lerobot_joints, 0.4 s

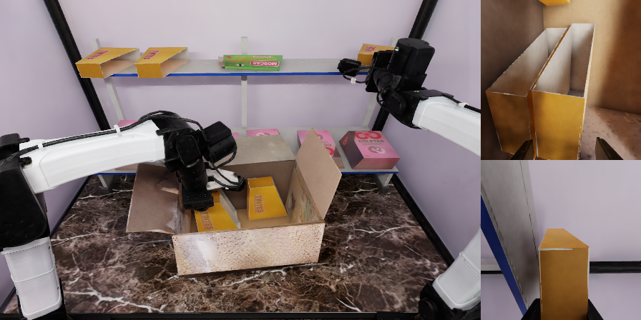R joints 13 95 86 10 20 -90, 533 -376 407, 98 -20 2, -2 -1 100, 31. L joints -55 107 99 -72 -13 29, 255 104 159, 27 -1 -96, -96 -13 -26, 49. Camera -173 0 653, 76 1 -65, 0 -100 -1
{"right_j1.pos": 13.0, "right_j2.pos": 95.1, "right_j3.pos": 86.5, "right_j4.pos": 10.0, "right_j5.pos": 19.8, "right_j6.pos": -90.2, "right_grip.pos": 35, "left_j1.pos": -54.9, "left_j2.pos": 106.9, "left_j3.pos": 98.9, "left_j4.pos": -72.1, "left_j5.pos": -12.7, "left_j6.pos": 28.9, "left_grip.pos": 54}

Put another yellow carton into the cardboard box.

{"right_j1.pos": 13.1, "right_j2.pos": 96.0, "right_j3.pos": 86.1, "right_j4.pos": 10.2, "right_j5.pos": 19.0, "right_j6.pos": -90.5, "right_grip.pos": 32, "left_j1.pos": -54.5, "left_j2.pos": 106.6, "left_j3.pos": 96.8, "left_j4.pos": -71.8, "left_j5.pos": -11.4, "left_j6.pos": 29.8, "left_grip.pos": 55}
